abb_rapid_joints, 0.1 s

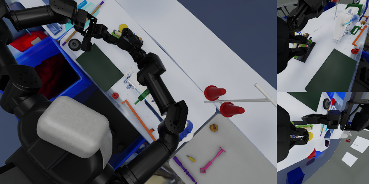R joints 105 -172 -82 -77 -43 12 6, 497 270 191, 29 83 -48, 90 -7 44, 0. L joints -31 77 -48 -100 -26 -34 -35, 421 268 135, 28 -50 -82, -45 68 -57, 8. Camera 263 -78 1104, 5 5 -100, 71 -70 0
T_ROB_R: MoveAbsJ [105.3,-172.1,-81.8,-76.7,-42.6,11.6,6.0], vmax, fine, tool0;
T_ROB_R: g_MoveTo 0.0;
T_ROB_L: MoveAbsJ [-31.0,77.4,-48.0,-100.3,-26.2,-33.9,-34.8], vmax, fine, tool0;
T_ROB_L: g_MoveTo 7.6;

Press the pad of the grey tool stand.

T_ROB_R: MoveAbsJ [103.2,-170.9,-83.0,-80.0,-44.0,13.7,5.8], vmax, fine, tool0;
T_ROB_R: g_MoveTo 0.4;
T_ROB_L: MoveAbsJ [-28.3,82.8,-49.1,-99.0,-18.6,-33.7,-35.7], vmax, fine, tool0;
T_ROB_L: g_MoveTo 22.5;
